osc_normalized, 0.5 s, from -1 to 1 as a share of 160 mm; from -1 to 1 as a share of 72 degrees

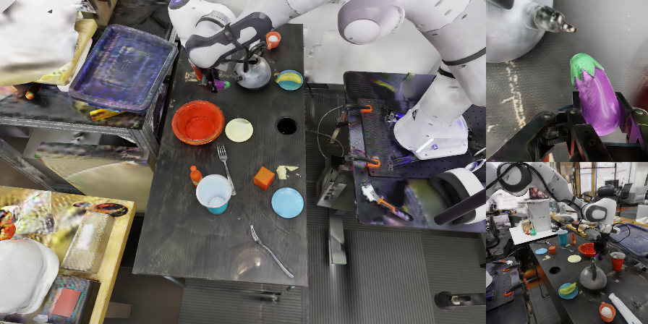R 668 -170 60, -19 -1 -98, 19 98 -5, 36. Camera 524 568 943, 3 -44 -90, -100 -5 -1

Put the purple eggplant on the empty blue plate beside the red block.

[0.013, -0.002, 0.010, 0.000, 0.000, 0.000, 1.00]
